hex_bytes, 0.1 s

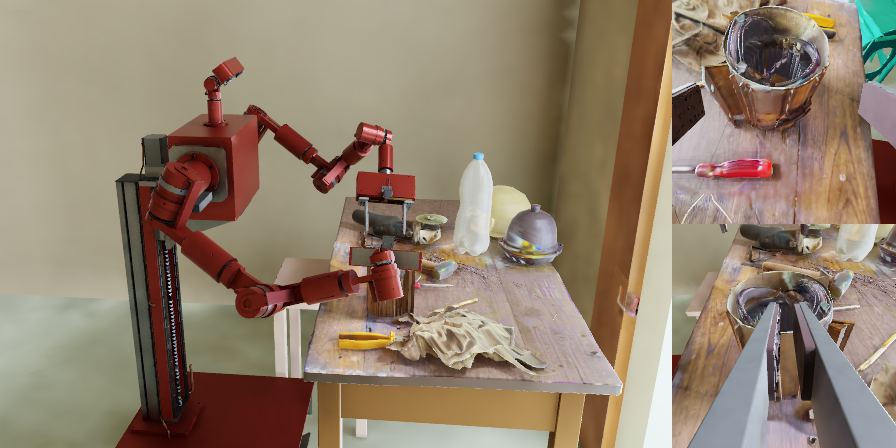R 132 653 1531, 13 40 91, 99 2 -15, 7. L 135 642 1711, -4 69 -73, -99 -9 -3, 94. Camera 832, 0 34 94, 100 0 0

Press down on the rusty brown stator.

81281E81F81B8297DEF1B89F7F98C57A884289C000
